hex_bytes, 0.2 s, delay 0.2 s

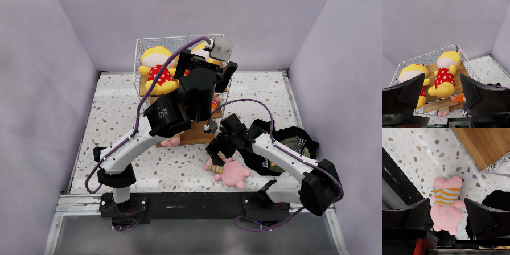R 112 872 333, -49 86 13, 56 19 81, 88. L 26 445 443, 12 2 99, 96 24 -12, 88. Camera 980, -1 88 47, 100 1 0

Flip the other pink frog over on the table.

7F680480D804803800009800800800800800800000
